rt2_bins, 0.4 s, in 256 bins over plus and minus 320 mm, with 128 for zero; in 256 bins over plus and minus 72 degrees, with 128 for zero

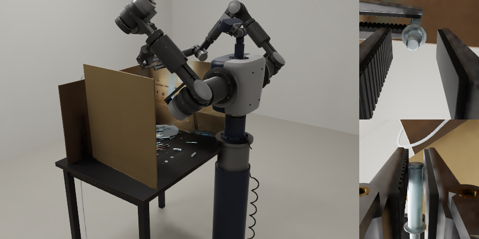R 597 -19 476, 52 82 -23, -56 12 -82, 10. L 559 23 512, 68 -51 -53, 44 86 -26, 29. Camera -712 1445 870, 55 -76 -34, -81 -59 0

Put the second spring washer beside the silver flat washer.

0 128 128 128 128 128 128 255 128 128 127 129 128 127 168
